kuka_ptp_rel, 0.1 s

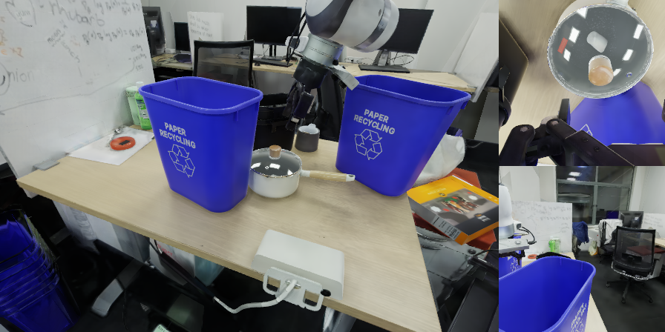R joints 5 23 -7 -106 25 138 -70, 687 26 217, 21 22 -95, -77 63 -2, 88. Camera 266 505 469, 65 -54 -54, -62 -78 3

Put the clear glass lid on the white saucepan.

PTP_REL {A1 -0.08, A2 -0.05, A3 0.16, A4 -0.16, A5 -0.32, A6 0.28, A7 0.27}
GRIP(88.6)
